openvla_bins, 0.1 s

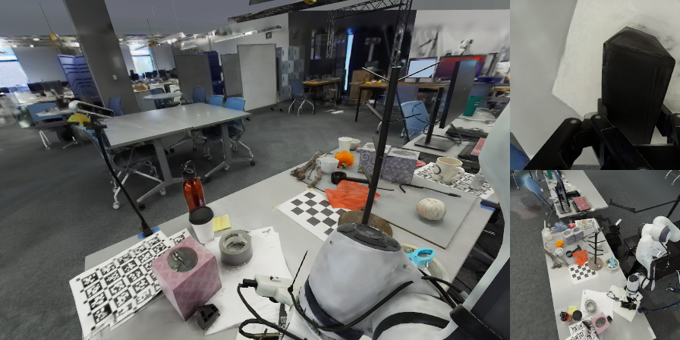R 33 394 351, -32 91 26, 93 26 27, 50. Camera 542, -7 -89 -45

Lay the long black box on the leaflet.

128 128 128 128 128 128 30
